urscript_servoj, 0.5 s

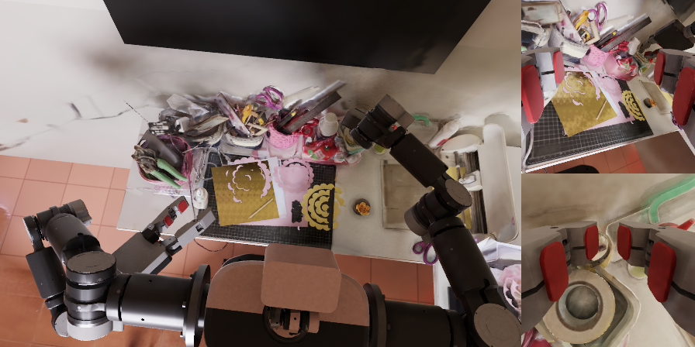R joints -17 105 -160 36 -158 80 77, 643 -272 143, 56 -29 -78, -47 -88 0, 28. L joints -123 -47 77 115 -86 109 -154, 258 252 230, 79 -56 -24, -36 -75 55, 106. Camera 6 58 1296, 33 2 -94, 11 -99 1
servoj([-0.3042, 1.8243, -2.7857, 0.6293, -2.7541, 1.4044, 1.3413]) # right
rq_move(188) # right
servoj([-2.1539, -0.8264, 1.3425, 2.0107, -1.5082, 1.9086, -2.6893]) # left
rq_move(0) # left

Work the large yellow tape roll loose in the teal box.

rq_move(195) # right
servoj([-2.1583, -0.8239, 1.3440, 2.0082, -1.5086, 1.9117, -2.6917]) # left
